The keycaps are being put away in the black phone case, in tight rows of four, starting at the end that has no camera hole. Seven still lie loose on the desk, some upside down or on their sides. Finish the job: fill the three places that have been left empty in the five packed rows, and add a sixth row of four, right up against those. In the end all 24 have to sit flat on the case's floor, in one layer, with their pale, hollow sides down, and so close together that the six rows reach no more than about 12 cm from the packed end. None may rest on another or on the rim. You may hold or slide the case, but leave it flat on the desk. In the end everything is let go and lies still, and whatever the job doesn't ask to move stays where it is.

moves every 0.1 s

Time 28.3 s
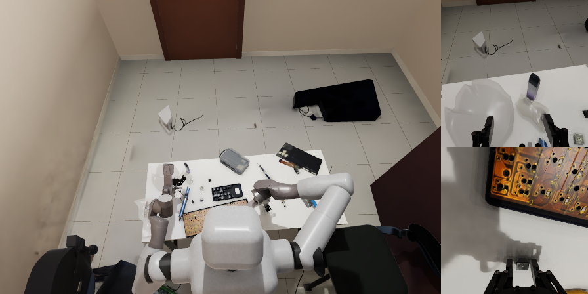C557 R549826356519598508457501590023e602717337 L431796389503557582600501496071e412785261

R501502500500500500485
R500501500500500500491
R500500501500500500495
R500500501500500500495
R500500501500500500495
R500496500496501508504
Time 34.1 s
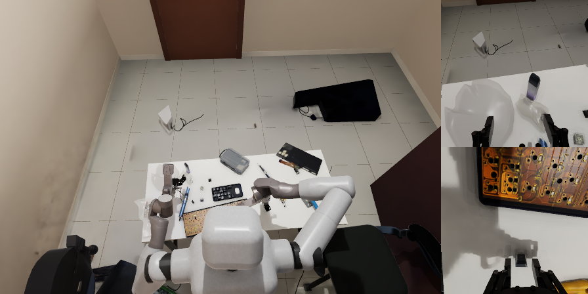C557 R549822356520598506468501595030e604719335 L431796389503557582600501496071e412785261

R506494502502500498500
R507498501501500497500
R504499500
hold
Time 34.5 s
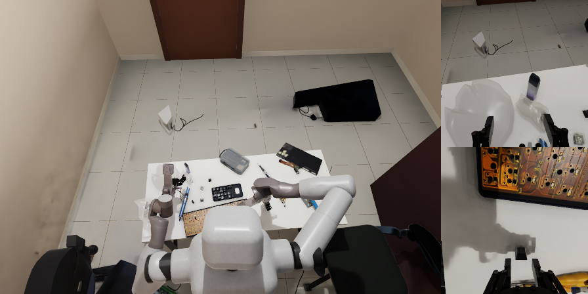C557 R551821356523597507468500595030e604718335 L431796389503557582600501496071e412785261

hold
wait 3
R501505500500501500500
R501510500500503500500
R501512499
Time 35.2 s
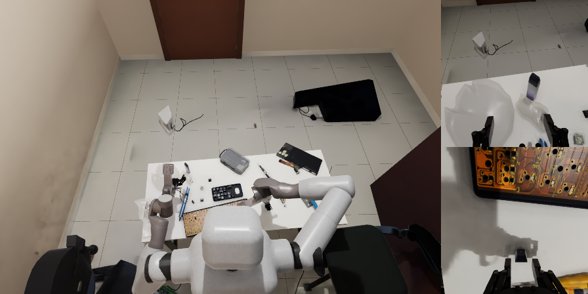C557 R552823357524597507470500595030e604719335 L431796389503557582600501496071e412785261

R499511498
R499508498
R499505499
R499502500500500500481
